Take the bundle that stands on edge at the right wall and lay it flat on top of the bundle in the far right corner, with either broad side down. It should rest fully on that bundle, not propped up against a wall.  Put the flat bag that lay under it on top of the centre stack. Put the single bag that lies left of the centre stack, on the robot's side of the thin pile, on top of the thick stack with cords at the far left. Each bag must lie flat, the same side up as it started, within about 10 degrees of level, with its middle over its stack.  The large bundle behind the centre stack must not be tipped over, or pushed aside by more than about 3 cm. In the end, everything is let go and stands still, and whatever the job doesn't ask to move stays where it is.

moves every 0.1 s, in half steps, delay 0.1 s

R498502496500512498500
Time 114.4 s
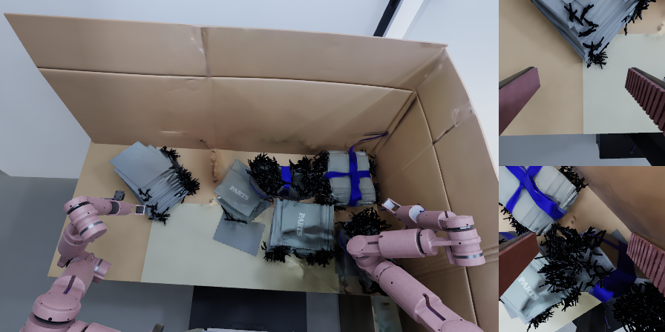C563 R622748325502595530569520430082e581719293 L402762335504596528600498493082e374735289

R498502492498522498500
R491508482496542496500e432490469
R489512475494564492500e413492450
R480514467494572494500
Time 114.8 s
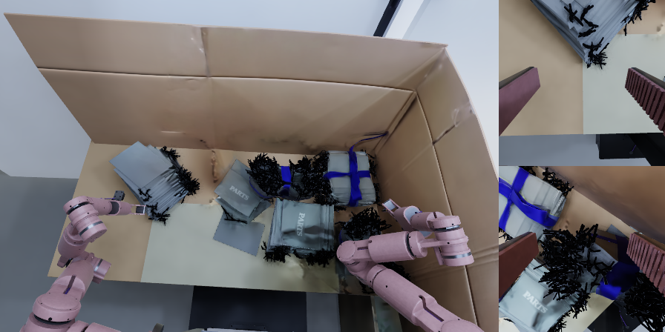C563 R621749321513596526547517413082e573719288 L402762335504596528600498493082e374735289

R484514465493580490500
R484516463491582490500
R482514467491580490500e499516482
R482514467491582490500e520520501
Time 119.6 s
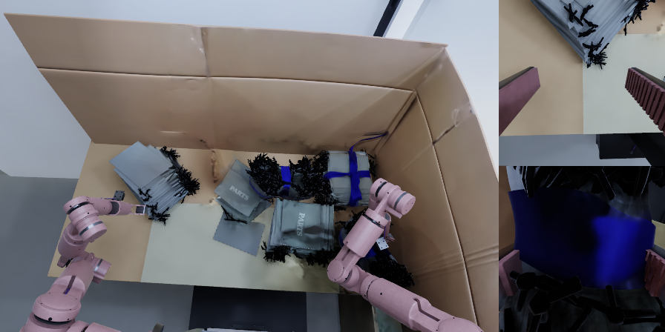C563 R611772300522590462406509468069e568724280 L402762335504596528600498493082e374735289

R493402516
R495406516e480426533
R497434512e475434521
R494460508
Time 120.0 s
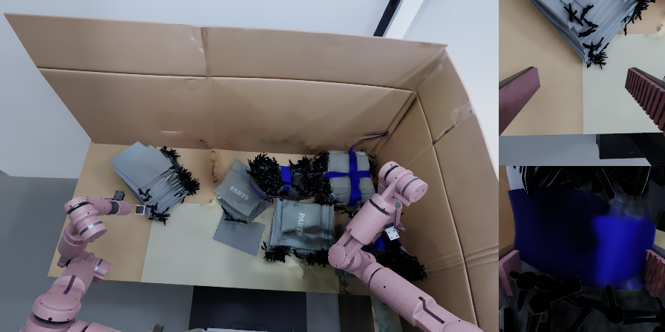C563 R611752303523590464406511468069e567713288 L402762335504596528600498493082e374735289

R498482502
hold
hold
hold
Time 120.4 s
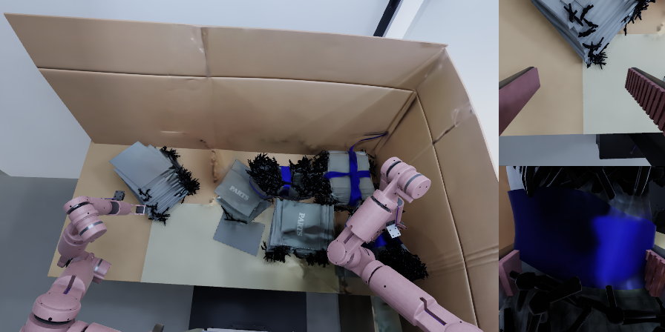C563 R610749303522590463406510469069e565708289 L402762335504596528600498493082e374735289

hold
R494494508498490500490
R489490517498482502490
R476482531498464504490
R466474546496448504490e465462488
R463470556496440504490e467460488
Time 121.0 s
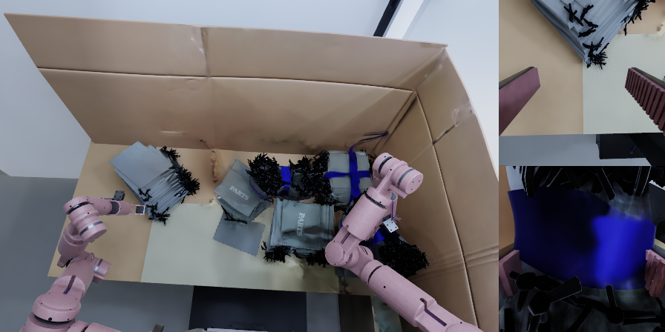C563 R607746308528590467414508449069e562705288 L402762335504596528600498493082e374735289

R463468562498434506490
R478466569502434502490
R492466573506434500490
R502470578510436497490
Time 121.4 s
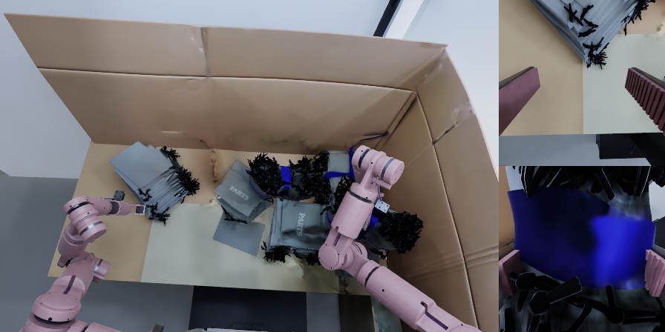C563 R601739323538591484450506414069e557699286 L402762335504596528600498493082e374735289

R508472580514438495490e512526499
R510484584528450495490e520554495
R515498589540464494490
R513514589550478495490
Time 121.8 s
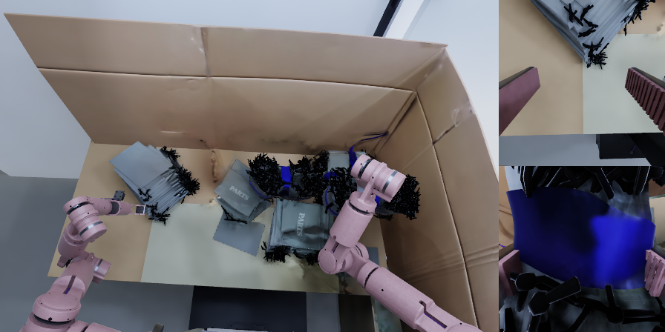C563 R603734342542589517491523403069e558706283 L402762335504596528600498493082e374735289

R515524591560488497490e538618454
R514534585564492501490e561638439
R516546575564496505490
R513562555561502513490
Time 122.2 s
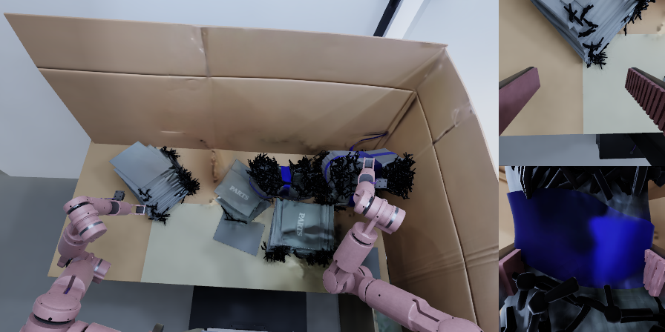C563 R606739363539569561500566425069e566729271 L402762335504596528600498493082e374735289

R506576544557504521490
R510584534553504521490e586586375
R507588526551504521490e570558384
R507592518537504516490
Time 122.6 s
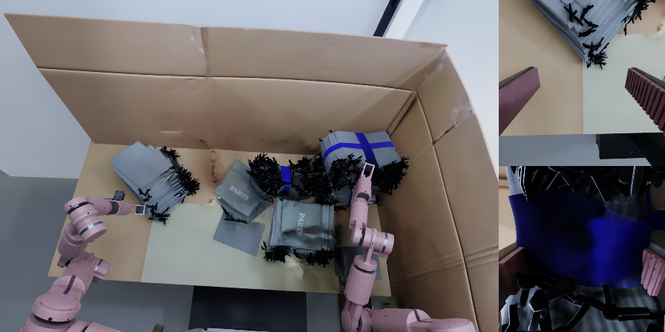C563 R608752374534539586485592464068e580749247 L402762335504596528600498493082e374735289

R505594512523502511490
R502574508510502507490
R502564502
R500538502
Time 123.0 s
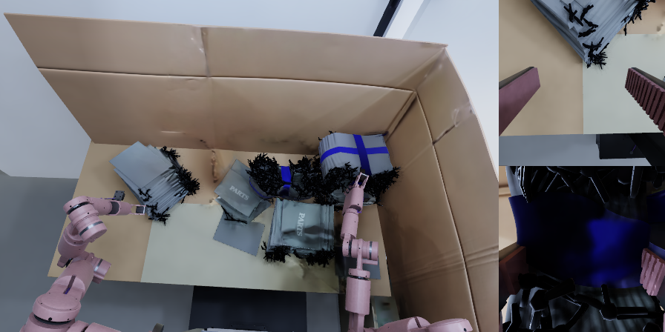C563 R608768378533527591477595480068e583752237 L402762335504596528600498493082e374735289

R498528500
R500520500
R500512500
R500506498
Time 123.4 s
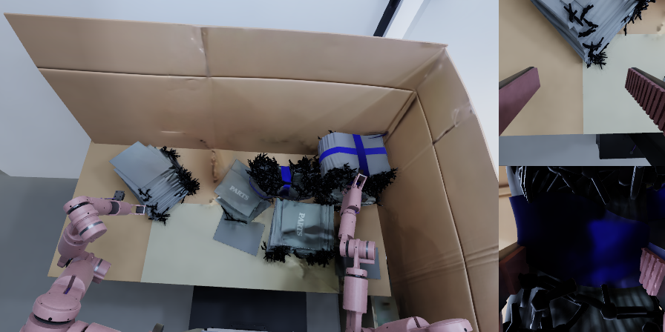C563 R608771379533525591476596482067e581752237 L402762335504596528600498493082e374735289

hold
hold
hold
R502502500500498498516
R500502500500498498516
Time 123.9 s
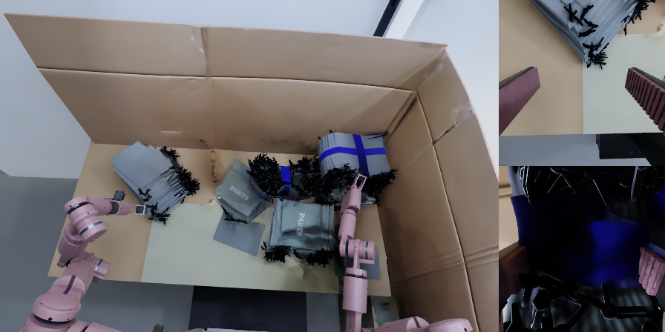C563 R608771379533525591476596482067e581752237 L402762335504596528600498493082e374735289

R500502500500500500513
hold
hold
hold
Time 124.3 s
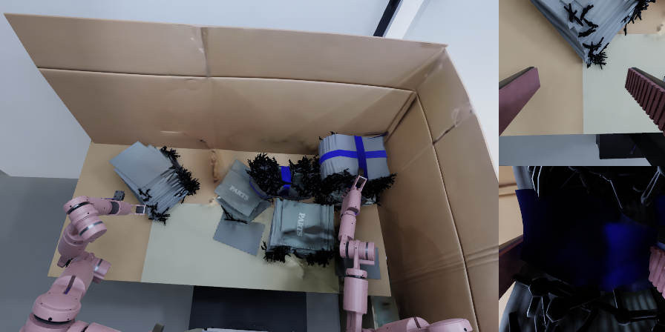C563 R608774378533527591478595480081e582752236 L402762335504596528600498493082e374735289

hold
R498496494
R495494486
R489488473
R484484457
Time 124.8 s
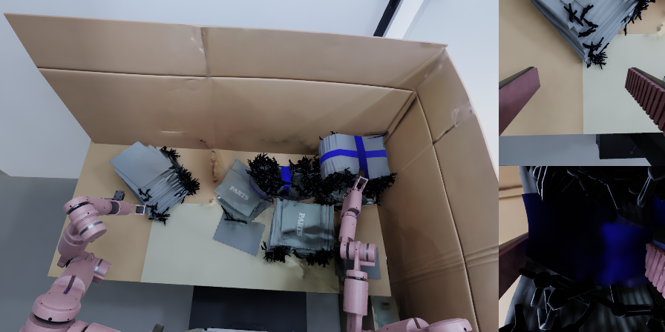C563 R608772376533526591477596481081e581751234 L402762335504596528600498493082e374735289

R479480441496500498500
R476476431492502496500
R477476439474502493500
R481484447455504490500e489494525
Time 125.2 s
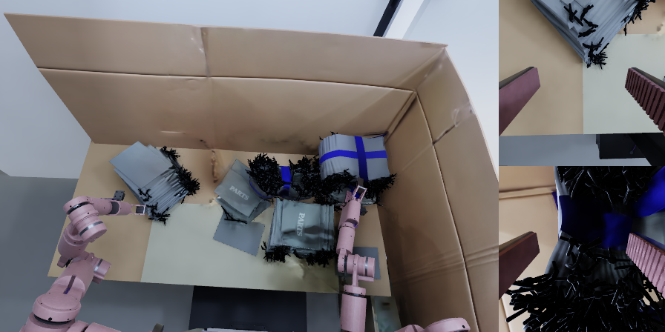C563 R604768363535532588480594474081e576749226 L402762335504596528600498493082e374735289

R484486461439502491500e473488590
R486492471425498492500
R487490473424490496500
R485488473426482498500e476434661
